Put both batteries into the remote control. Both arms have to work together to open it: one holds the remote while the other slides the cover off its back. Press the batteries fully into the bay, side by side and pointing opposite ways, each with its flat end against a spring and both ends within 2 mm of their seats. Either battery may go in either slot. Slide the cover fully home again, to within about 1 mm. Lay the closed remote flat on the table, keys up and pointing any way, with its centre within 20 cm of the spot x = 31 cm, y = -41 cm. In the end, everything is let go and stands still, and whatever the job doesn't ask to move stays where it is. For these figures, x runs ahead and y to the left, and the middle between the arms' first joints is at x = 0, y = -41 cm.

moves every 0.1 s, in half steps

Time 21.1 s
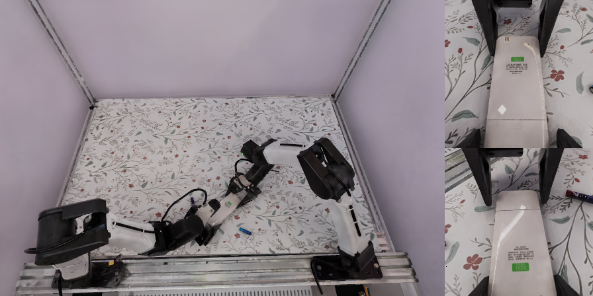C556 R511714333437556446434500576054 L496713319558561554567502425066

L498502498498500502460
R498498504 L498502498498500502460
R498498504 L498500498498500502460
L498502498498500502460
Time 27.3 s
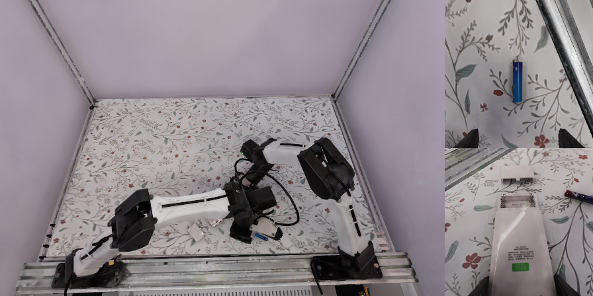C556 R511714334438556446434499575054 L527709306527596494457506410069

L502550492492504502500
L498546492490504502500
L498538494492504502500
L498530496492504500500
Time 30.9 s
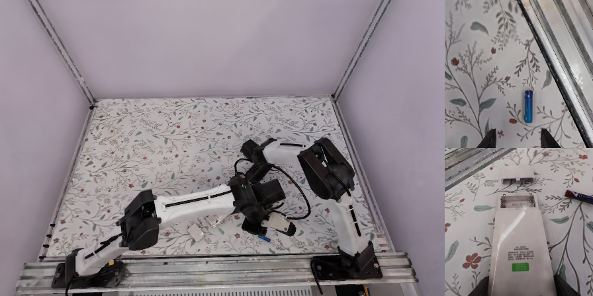C556 R511714334438556446434499575054 L538704305538591486457504410038

L540554468496502496500
L531544475
L527530483498500494500
L519530483
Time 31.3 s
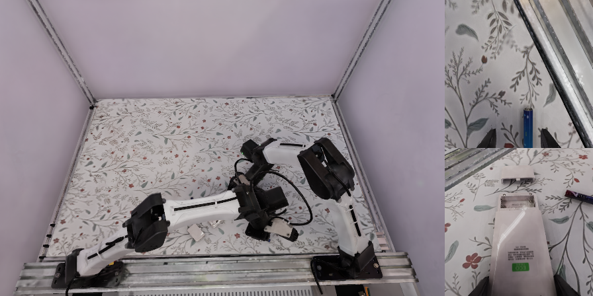C556 R511714334438556446434499575054 L541709303539591485457504410038

L511536480
L507540480496502502500
L507534478
L509526480496502502500
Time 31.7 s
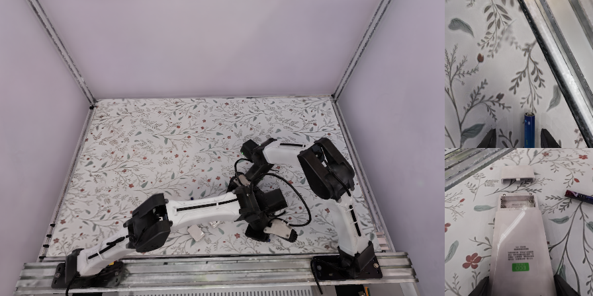C556 R511714334438556446434499575054 L541713304539591485457503410038

L507520478
L507516478
L507514478
L507514478
L507512478
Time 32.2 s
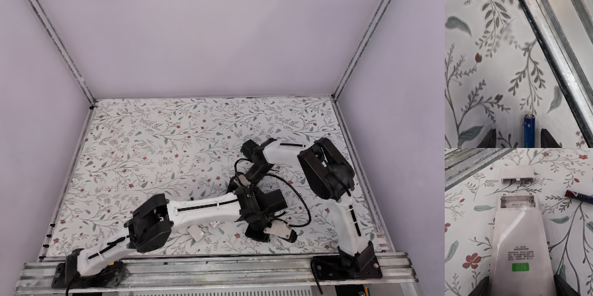C556 R511714334438556446434499575054 L541714303538591485457503410038

L507512480
L505510484
L502504494
L502496502
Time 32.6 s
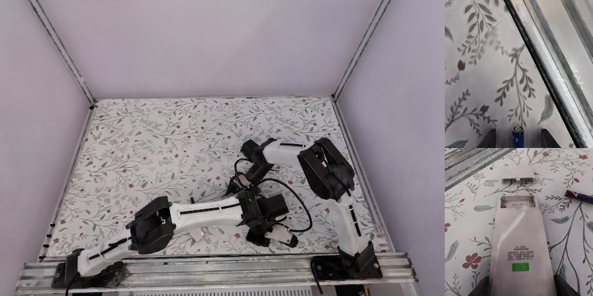C556 R511714334438556446434499575054 L542716300537591483456501410038

L502494504
L500494504
L500494504
L500496504
L500496504
L500496502
L500496502
L500496500
hold
L500496500502500500462
L500496500502500500462
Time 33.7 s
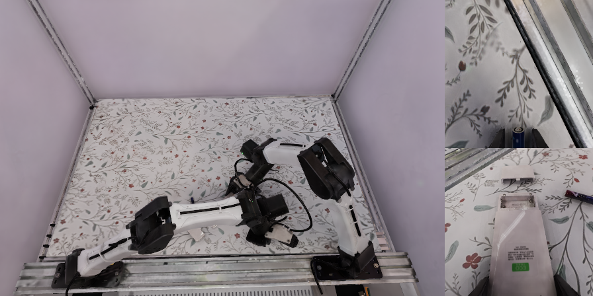C556 R511714334438556446434499575054 L542716300538591483456501410022

L500496502502500500478
L500496504502500500492
L500496504502500500492
L500496502502500500492
L500494500
L498492502500500502491
L496478502
L496464502
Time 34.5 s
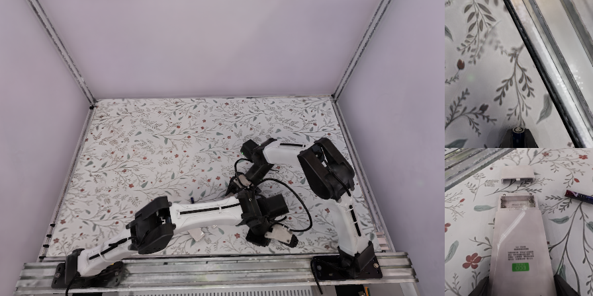C556 R511714334438556446434499575054 L541716300537591483456501410009

L494448502500504496491
L490434504498510492491
L462430502497520486491
L434426501493530480492
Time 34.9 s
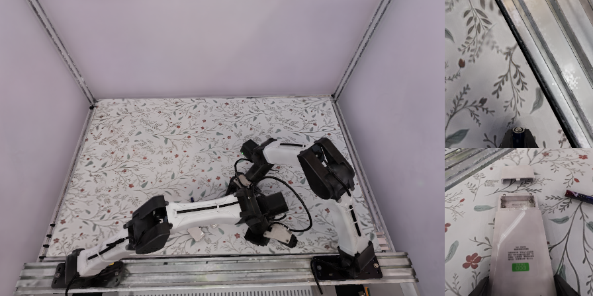C556 R511714334438556446434499575054 L540713300536591482454501411009

L388432503489540477491
L372434506487546469491
L363442508484552463491
L362450508482556459491
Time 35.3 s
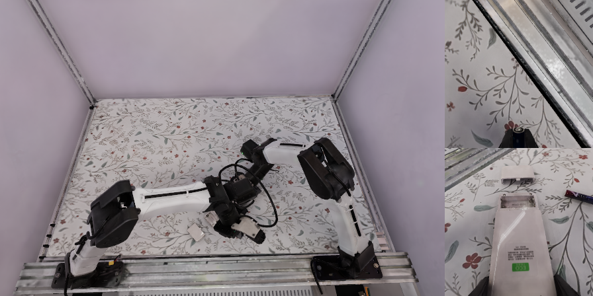C556 R511714334438556446434499575054 L515705301537587468439497421009

L385454523480552453491
L402462538482548449492
L436484543486534457492
L456506538491522468492
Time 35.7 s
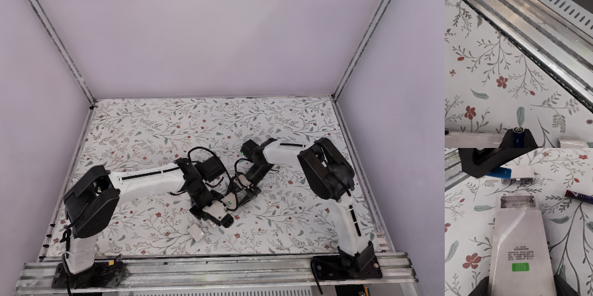C556 R511714334438556446434499575054 L500702311547577457428505431009

L475520517493512482492
L488532503492508490492
L494534496492506496491
L494536494490504500492
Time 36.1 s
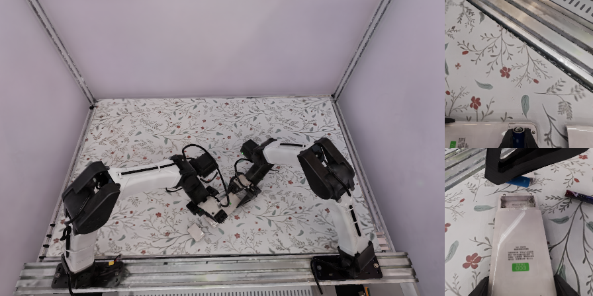C556 R511714334438556446434499575054 L498703313549575456426510433009

L492532492488502501491
L490528490488502501492
L490522490488502501492
L490518490488502499492
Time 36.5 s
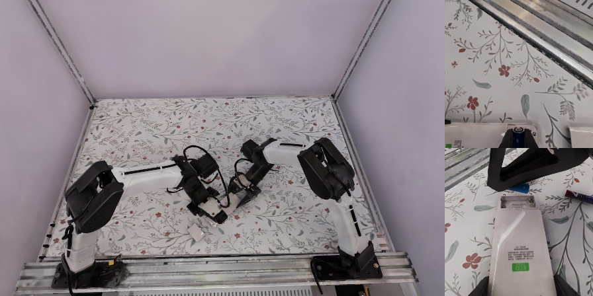C556 R511714334438556446434499575054 L498705314549575456426509434009

L490518490488502501491
L490518490488502501491
L490518490488502501492
L490516490490500502492
L492508492492500500492
